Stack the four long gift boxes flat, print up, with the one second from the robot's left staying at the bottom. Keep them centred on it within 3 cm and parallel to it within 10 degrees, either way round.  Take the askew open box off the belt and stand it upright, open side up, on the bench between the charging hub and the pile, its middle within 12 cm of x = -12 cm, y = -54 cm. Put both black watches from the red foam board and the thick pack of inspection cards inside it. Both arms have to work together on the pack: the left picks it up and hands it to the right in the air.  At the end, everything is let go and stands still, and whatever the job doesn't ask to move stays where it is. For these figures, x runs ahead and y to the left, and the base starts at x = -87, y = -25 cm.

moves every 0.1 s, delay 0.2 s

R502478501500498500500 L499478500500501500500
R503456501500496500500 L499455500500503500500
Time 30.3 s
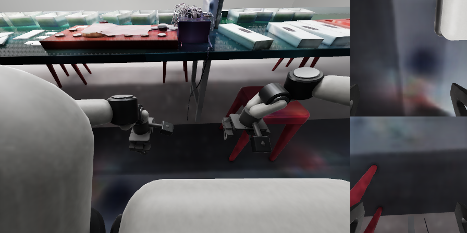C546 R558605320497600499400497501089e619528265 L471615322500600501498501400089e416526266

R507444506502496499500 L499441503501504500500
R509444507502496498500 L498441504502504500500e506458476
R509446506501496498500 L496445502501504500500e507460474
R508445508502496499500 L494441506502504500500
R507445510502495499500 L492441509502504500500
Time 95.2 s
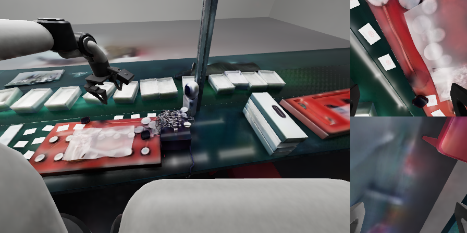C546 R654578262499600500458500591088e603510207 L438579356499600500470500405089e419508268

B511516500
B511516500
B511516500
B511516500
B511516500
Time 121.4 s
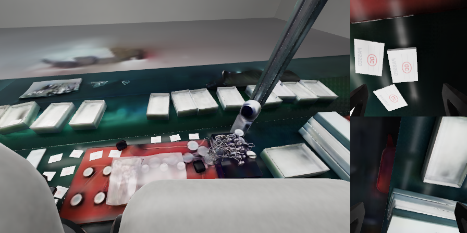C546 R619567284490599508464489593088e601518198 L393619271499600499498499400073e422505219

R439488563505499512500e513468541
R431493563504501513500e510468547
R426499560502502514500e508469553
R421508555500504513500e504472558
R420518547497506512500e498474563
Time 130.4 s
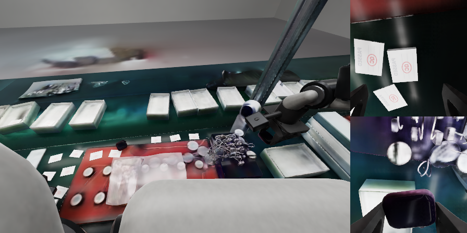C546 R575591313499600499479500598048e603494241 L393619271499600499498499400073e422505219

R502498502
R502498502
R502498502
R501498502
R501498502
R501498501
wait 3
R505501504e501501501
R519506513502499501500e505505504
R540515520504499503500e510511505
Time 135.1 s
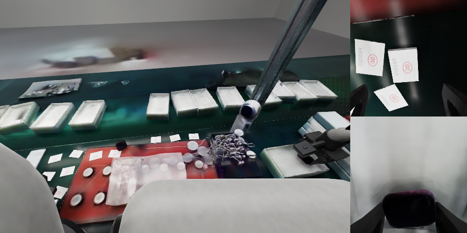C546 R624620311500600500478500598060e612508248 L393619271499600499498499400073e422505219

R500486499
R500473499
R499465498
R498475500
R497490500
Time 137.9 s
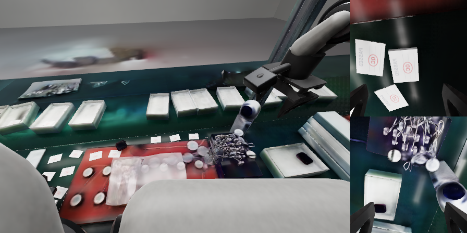C546 R560559315500600500465500594068e604494236 L393619271499600499498499400073e422505219

R501498502
R501498502
R501499502
R501499502
R501498502
R501498501
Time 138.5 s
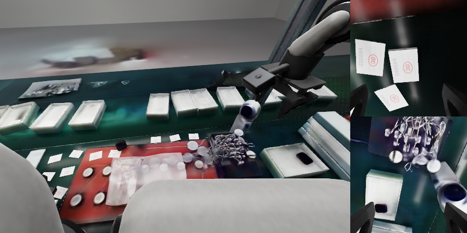C546 R561559315500600500465500594068e604493237 L393619271499600499498499400073e422505219

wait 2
R500500502e500499501
R501502505499500499500e499498507
R502506509498500497500e498497516
R501511514498500495500e497496524
R500516518497499493500e495496533
R498519523497498492500e493497541
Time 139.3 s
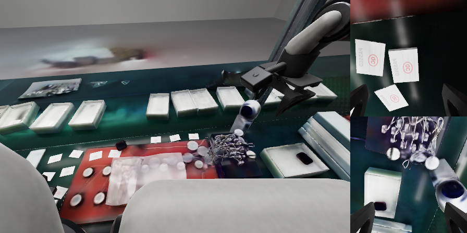C546 R561562320505600498466504594068e602493245 L393619271499600499498499400073e422505219

R495523526496497491500e490499547
R490527528496497491500e487503553
R483531529496496491500e483508556
R476536529497495492500e480513559
R469540529497494493500e475519560
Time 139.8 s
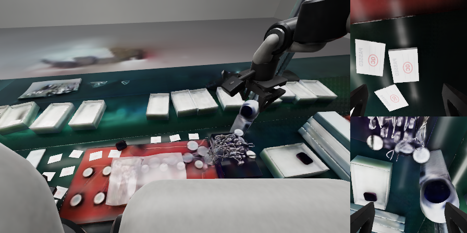C546 R558574334521598494465513593068e595495268 L393619271499600499498499400073e422505219

R461543527497493494500e471526559
R451545525499492495500e466532557
R442548518499492497500e462537552
R434548512499492499500e458541547
R427546506500492501500e455543540
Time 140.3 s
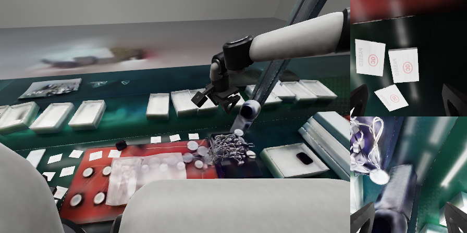C546 R539592347531595496458518589068e582506291 L393619271499600499498499400073e422505219

R420543498500492503500e452544532
R416539490500493505500e450544525
R414532485500494506500e449542517
R413526479500495508500e449539510
R414519474500496509500e451535504
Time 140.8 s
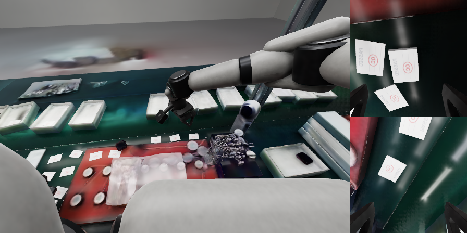C546 R498613347525597501448513584068e556528307 L393619271499600499498499400073e422505219

R418512471500497509500e453531499
R423504470499498509500e456526495
R430498469499498509500e460520492
R438494470499499509500e465515491
R446492472498500509500e470511490
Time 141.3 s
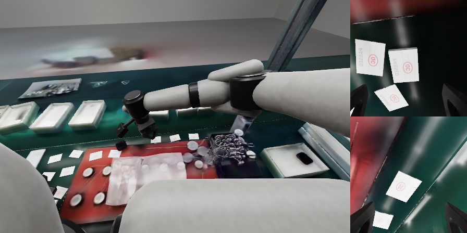C546 R464617335513599502444505583068e537540307 L393619271499600499498499400073e422505219

R455490477499501508500e475508491
R465490482499501506500e480506492
R474492487499500505500e485504494
R485495492e492502496
R494498497e496501498
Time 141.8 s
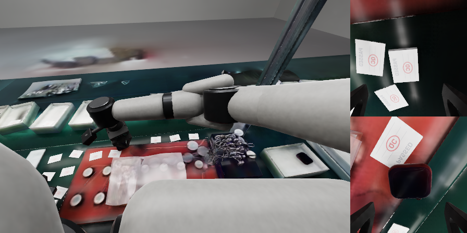C546 R443613324501600500444501583068e525545303 L393619271499600499498499400073e422505219

R498499500
hold
hold
hold
R500501500500500500494
R500503500500499500494
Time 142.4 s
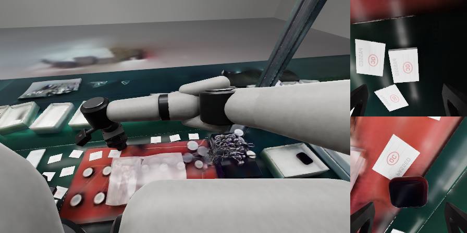C546 R442613323500600500445500583068e523545302 L393619271499600499498499400073e422505219

R500505500500499500495
R500505500
R500504500501498500500
R499504499
R499505499
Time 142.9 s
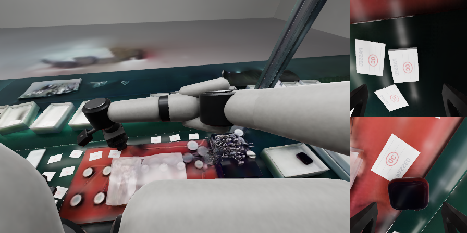C546 R443615324500600499445501584063e523546302 L393619271499600499498499400073e422505219

R499505499500497501500
R500505499e500496500
R501505500e500495500
R502505501501498499500
R502505502
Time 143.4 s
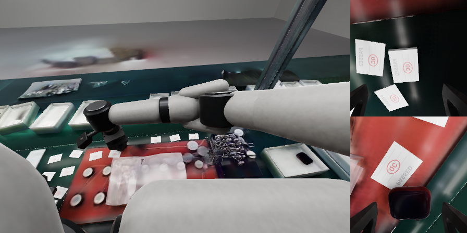C546 R442617322499600498443501582063e523547302 L393619271499600499498499400073e422505219

R501505501501497500500
R500503501
R500504500
R501505500
R501505501
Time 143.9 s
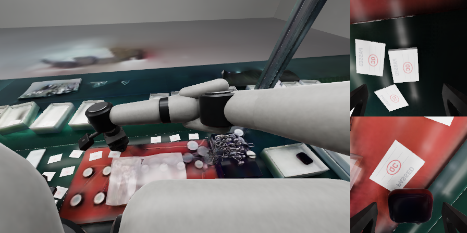C546 R442619323500600499442500581063e523547302 L393619271499600499498499400073e422505219

R500505501
R500505501
R500504500
hold
hold
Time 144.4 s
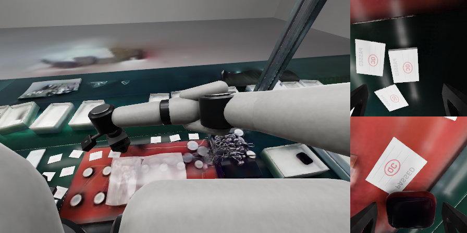C546 R443621323500600499442501582063e523548302 L393619271499600499498499400073e422505219

hold
hold
hold
hold
hold
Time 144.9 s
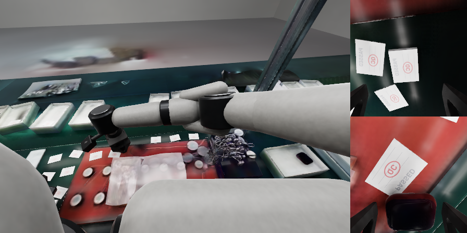C546 R443621323500600500441500581063e523548302 L393619271499600499498499400073e422505219

R500500500500500500494
R500500500500500500494
R500500500500500500488
R500499500500500500488
R500499500500500500488
R500499500500500500488
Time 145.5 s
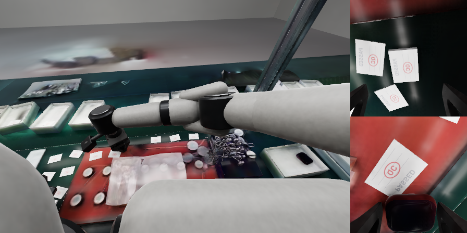C546 R443621323500600500441500581045e523548302 L393619271499600499498499400073e422505219

R500499500500500500488
R500499500500500500494
R500499500500500500494
R500491500500500500494
R500483500500500500504
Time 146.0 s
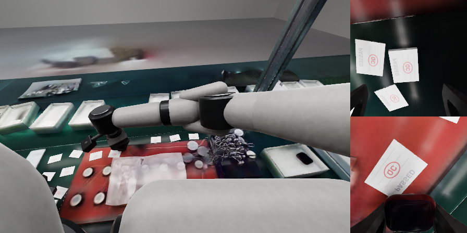C546 R443621323500600500441500581043e523547302 L393619271499600499498499400073e422505219

R501471500
R502462501
R520458500
R537456498
R547457501
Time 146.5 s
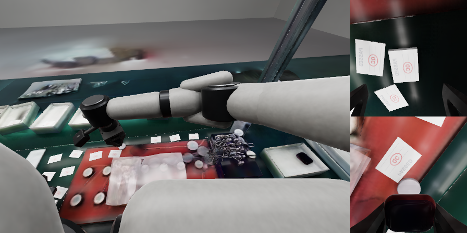C546 R445604321498600500439499579043e530538304 L393619271499600499498499400073e422505219

R548457504500503498500e543459508
R547456501500503498500e542455503
R545453502
R528472504
R513492504
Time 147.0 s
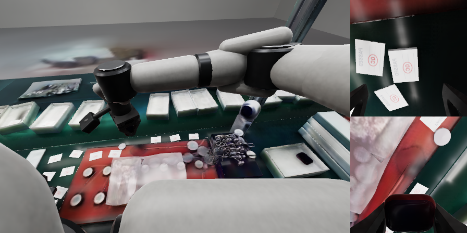C546 R464584320499600500439500580043e544526308 L393619271499600499498499400073e422505219

R504500501
R503500500
R503500499
R502500499
hold
hold
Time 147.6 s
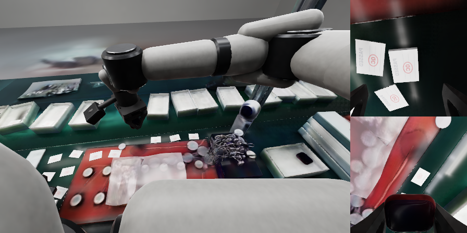C546 R466582321500600501441499581043e550521308 L393619271499600499498499400073e422505219

hold
R504501502e504498500
R516505508502499497500e510494499
R531510516504498494500e518489496
R546512522506498492500e526482493
R561513525506499490500e533476488
R574512525505499489500e538471482
